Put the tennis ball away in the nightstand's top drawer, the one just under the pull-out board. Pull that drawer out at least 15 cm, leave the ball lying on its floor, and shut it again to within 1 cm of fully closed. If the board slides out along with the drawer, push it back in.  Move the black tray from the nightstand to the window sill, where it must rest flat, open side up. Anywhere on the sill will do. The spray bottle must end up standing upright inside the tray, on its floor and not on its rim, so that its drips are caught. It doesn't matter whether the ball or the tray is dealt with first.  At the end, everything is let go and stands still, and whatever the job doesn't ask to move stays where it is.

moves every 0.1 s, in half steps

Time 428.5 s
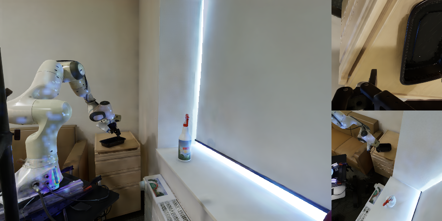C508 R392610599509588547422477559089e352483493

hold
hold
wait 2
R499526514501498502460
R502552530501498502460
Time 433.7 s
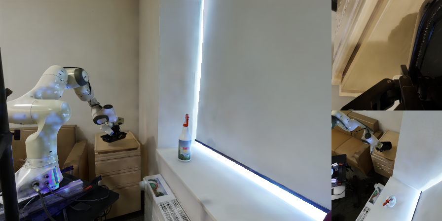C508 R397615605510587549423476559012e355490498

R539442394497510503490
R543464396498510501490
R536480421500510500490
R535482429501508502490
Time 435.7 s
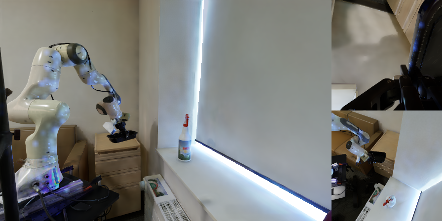C508 R428598549523586545436479574012e368462471

R536466446508510504490
R542464439510510502490
R537466451510508502490
R540464448510508502490
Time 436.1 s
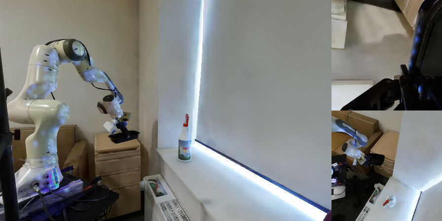C508 R434595539526586544439479576012e369459465

R543462446511510501490
R547460437511512501490
R540464451511510501490
R543462449511510501490
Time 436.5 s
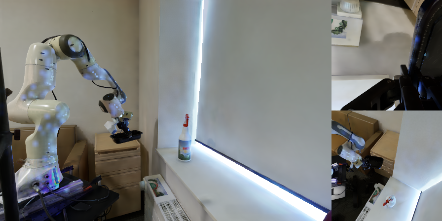C508 R440592529528586543442479579012e370456458

R545462447511510501490
R551460439511510501490
R543464451511508501490
R546462449511508501490
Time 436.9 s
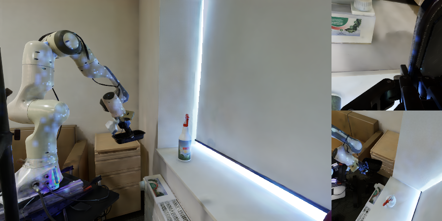C508 R445589519531585543447478582012e372454452

R548460445510506499490
R554458437510508499490
R544462450510508499490
R546460449511510501490
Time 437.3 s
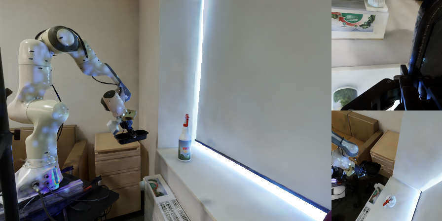C508 R452586509533585542449478583012e373452444

R546458446511510501490
R552458438511510501490
R544462450511510501490
R545460447511510501490
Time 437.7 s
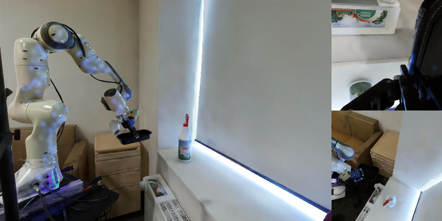C508 R458583499535584541452478585012e373451437

R548458445513510500490
R552458438513512500490
R546462449511512501490
R547460447511512501490
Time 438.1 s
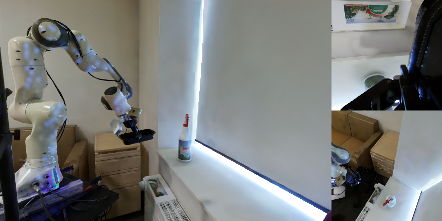C508 R464580489537583541455478587012e373450429

R548458445511512501490
R551458439513512500490
R545462447513510500490
R543464451513510500490
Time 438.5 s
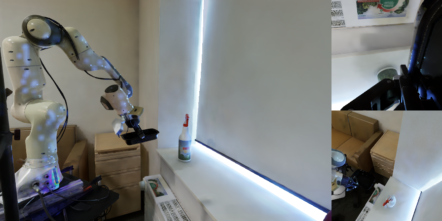C508 R470577479539583540459477588012e372450423

R539466460510508499490
R536468465510508499490
R531470472508508501490
R528472477508508501490
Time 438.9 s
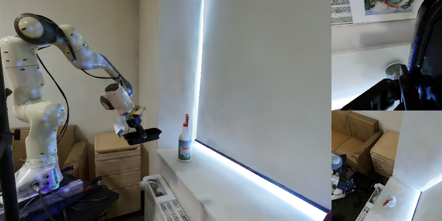C508 R473575473541582540461476589012e371450420

R526474481508508501490
R523476486508506501490
R521476488508506501490
R521476488508506501490
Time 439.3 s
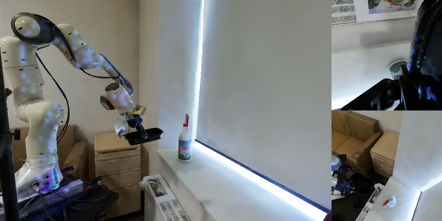C508 R475574470542582540462476589012e370450419

R523476486508506501490
R521476491508504501490
R517478496508504501490
R516478500507504499490
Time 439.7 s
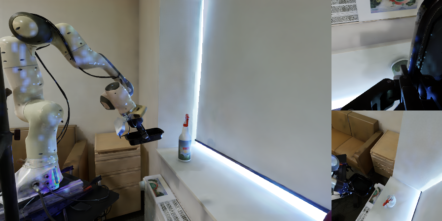C508 R476573469542582540463475589012e369450418

R515480503507504499490
R515480503507504499490
R515480503507504499490
R514480501506504501490
R513484503
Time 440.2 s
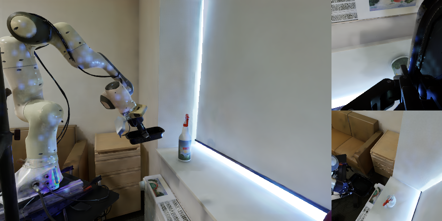C508 R477572469542581541464474589012e369450417

R510490502
R506498501
hold
R502504499
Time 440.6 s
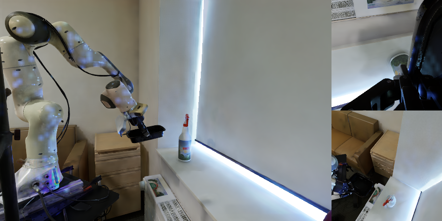C508 R478570469543580542464472589012e369450416

R502504499
R502504499
R502504499
R500504500
R500504500
R500504500
R500504500
R522508479498500504490
R544510458497500505490
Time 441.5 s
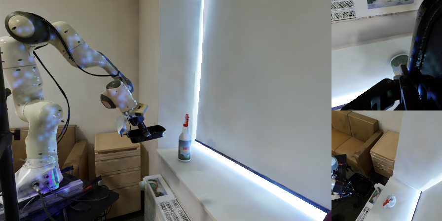C508 R478570468542581542464472589012e369450417

R564514439496500508490
R560512444495502507490
R566514442495502507490
R570516444494500508490
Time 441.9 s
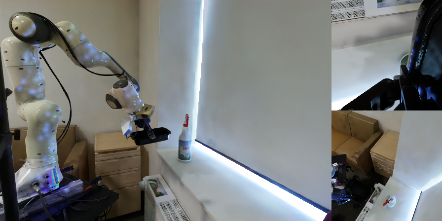C508 R486571460539582542465471589012e372450421

R575518440494500508490
R564514449492500506490
R572520453492500506490
R578524459492498506490
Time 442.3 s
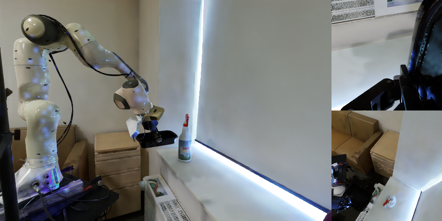C508 R495573453535585540468470590012e379451428

R585524458494498505490
R597532463494498502490
R605538473494498499490
R604540484494498499490
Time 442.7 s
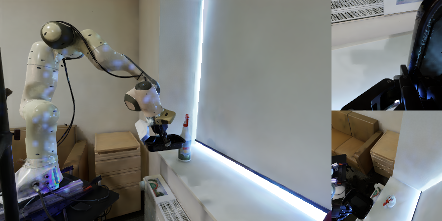C508 R505577447531587539469470590012e390456439

R604546499494498499490
R605550514
R606552524498498494490
R585538520499498493490
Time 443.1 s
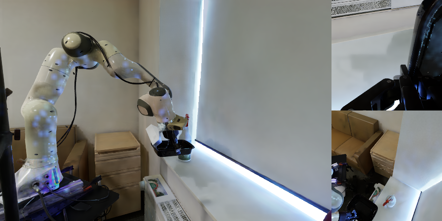C508 R517585448529588537470471591012e402464449

R583536522499496493490
R587534526501496492490
R597534531502498493490
R584528526501498492490
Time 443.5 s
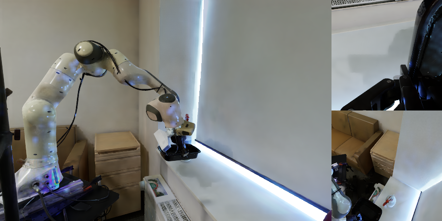C508 R526591451528588537469472591012e411472453

R587532526502498493490
R591536531502500493490
R600538536502500493490
R587530532502502493490
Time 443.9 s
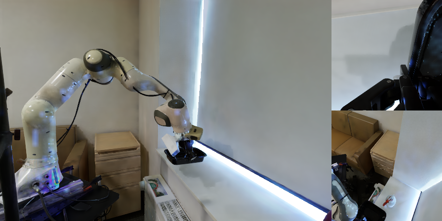C508 R536597454528589537468473591012e418481456

R589534532502502493490
R592536535504500492490
R599536537504500492490
R587528532505500493490
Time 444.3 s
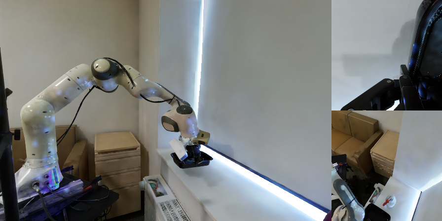C508 R545604457529589536468473591012e425491457

R573536528503500495490
R560540525504500492490
R550538526504500492490
R543534524504500492490
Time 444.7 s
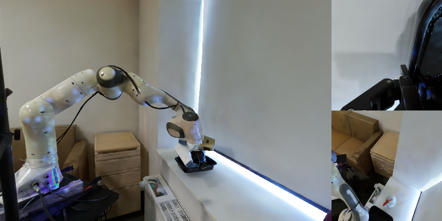C508 R551611458528589537469472591012e430499456

R541526521504500492490
R538516520504500492490
R537508519502500490490
R531504518502500490490
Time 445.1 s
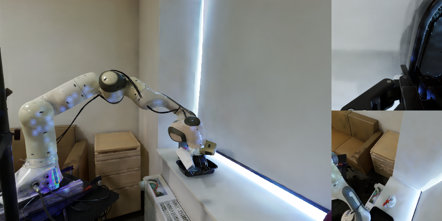C508 R553616459528589537468472591012e432504456

R528504518502502490490
R524508516502502493490
R523514515502500493490
R520514515501500492490
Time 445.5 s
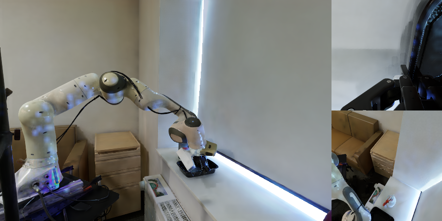C508 R554617459528588538468471590011e432505455

R520512515501500492490
R517512514499500493490
R517512514499500493490
R517510514499500493490
R516510513499500493490
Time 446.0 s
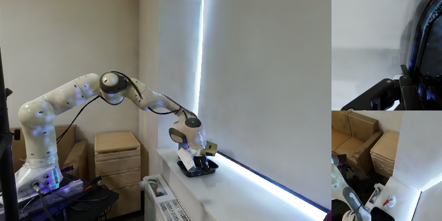C508 R554617460529588538469471590011e433506455

R515510511499500493490
R511510507498498494490
R504510502
R500510500
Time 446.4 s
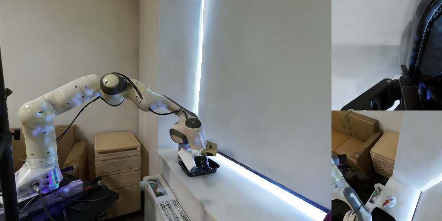C508 R556617461531587539469471590011e433507456

R499510498
R499510498
R499510498
R499510498
R499510498
R499510498
R497510500
R496510498
R496510498496498498540
R496508498496498498540
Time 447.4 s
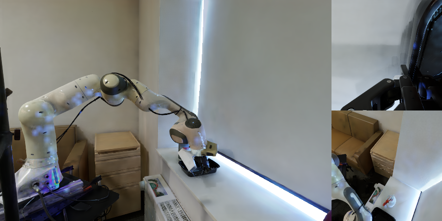C508 R556617461531587539469471590017e433507456

R495506497496498498540
R497498497497498497540
R488446486499498496540
R474408469499498496540
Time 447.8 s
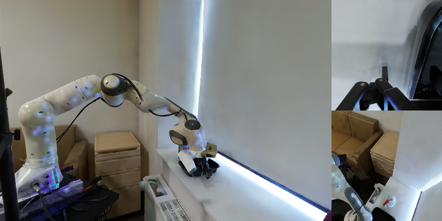C508 R556618460531587538468472591069e433507456

R458384475504494489527
R441370489510488484514
R423376514518482475500
R412390532521478469500
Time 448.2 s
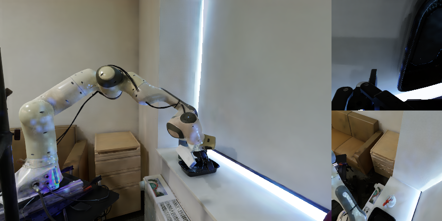C508 R554605458537582543459473587089e429497455

R407404544523476465500
R405412548522474464500
R408412548522474464500
R412408547523474462500
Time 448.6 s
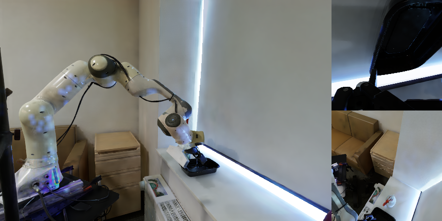C508 R545597464546570555444475579089e423485452

R413404549526472463500
R415402548528470461500
R416400546529470460500
R418398545528472459500
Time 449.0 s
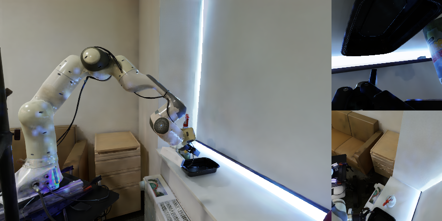C508 R536589471549555568429480567089e418477448

R418398545528472459500
R418398545528474459500
R419398547528474459500
R419400547528474459500
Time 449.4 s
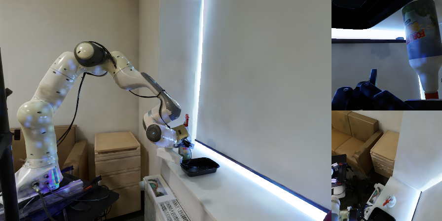C508 R528580477547537580417489554089e415472444

R426404552526476460500
R434408555525476464500
R455424556519484473500
R474438553514492483500
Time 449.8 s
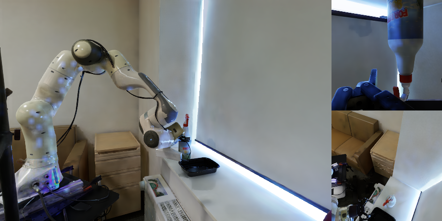C508 R523573484543523587410498544089e414471443

R484450547511496491500
R488456541509498495500
R493458535507498496500
R494460531505498496500
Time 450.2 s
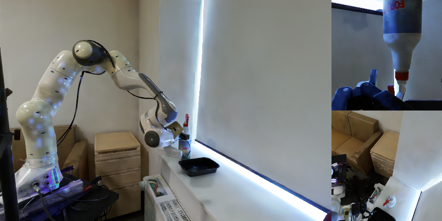C508 R523571490542520588410499543089e414471444

R495464528
R496468527
R496472527
R496474524
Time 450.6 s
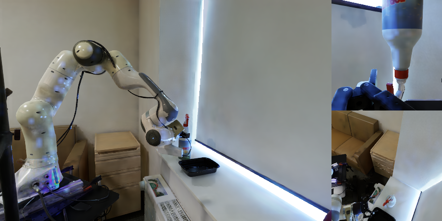C508 R523570492542519589410500543089e413471444

R494476521
R493478516
R492478512
R493480511
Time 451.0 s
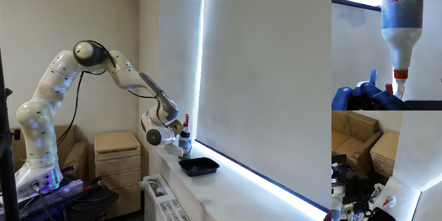C508 R524570493542519589410500543089e413471444

R492480509
R492480509
R492482506
R493484501
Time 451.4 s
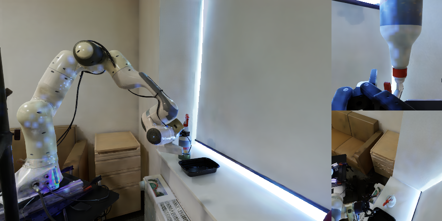C508 R524568495542518589409501542089e413471445

R493488498
R493494495
R492498496
R492502496
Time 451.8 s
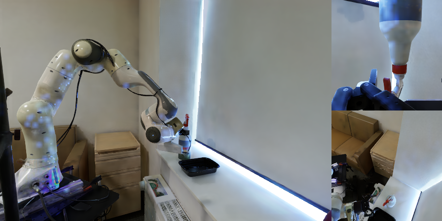C508 R523567495542518589410500543089e412470444

R496502498
hold
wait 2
R515506527
R528510552
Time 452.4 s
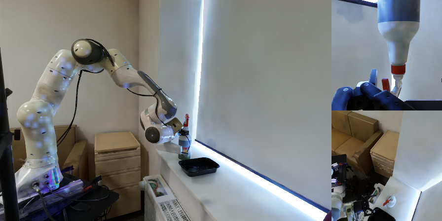C508 R523567495542518589410500543089e411470445

R535514564
R547524581
R551532583
R554538577
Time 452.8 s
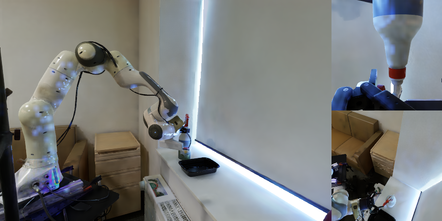C508 R526566506542518589410500543089e412471449

R546536555
R543534545
R539528538
R538524536
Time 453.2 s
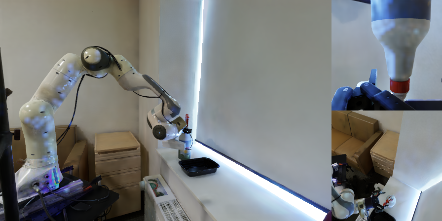C508 R530569512542518589410500543089e415475452

R535524536
R531524534
R528524531
R527524527
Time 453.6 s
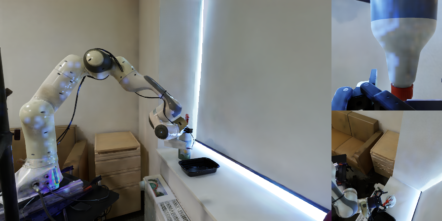C508 R532569516542518589410500543089e416477454

R526524525
R526522525
R525522521
R521522516
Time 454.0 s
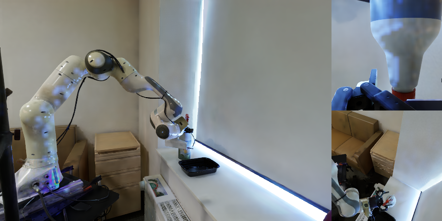C508 R533570518542518589410500543089e417478455

R519520513
R518520509
R518520509
R516518510
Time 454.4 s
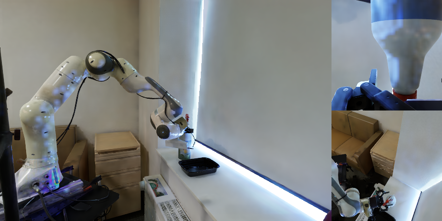C508 R534570519542518589410500543089e417479455

R515518508
R511514507
R508506501
R506500498
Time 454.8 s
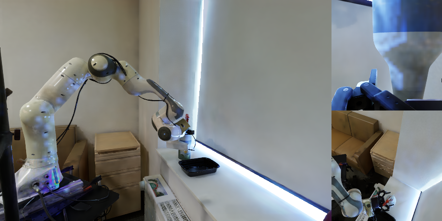C508 R535573520542519589409500542089e419482456

R502494496
R501492494
R498494494
R495494497
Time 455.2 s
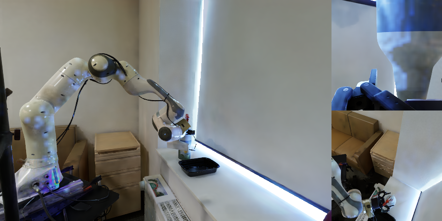C508 R536573519542518589410500543089e419482456

R494496499
R493496501
R493496501
R494494499
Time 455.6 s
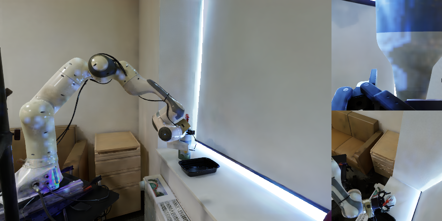C508 R536573520542518589410500543089e419482456

R496496498
R495496497
R495498497
R495500497
